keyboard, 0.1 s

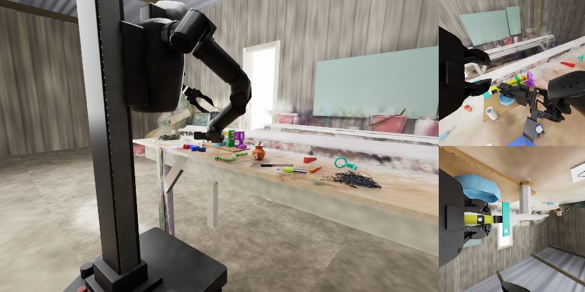R 3 173 1437, 9 1 100, 1 -100 1, 24. L -53 20 1385, 78 57 27, -58 82 -7, 38. Camera 258, 0 18 98, 100 0 0

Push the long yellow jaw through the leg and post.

R> d1 s1 x14
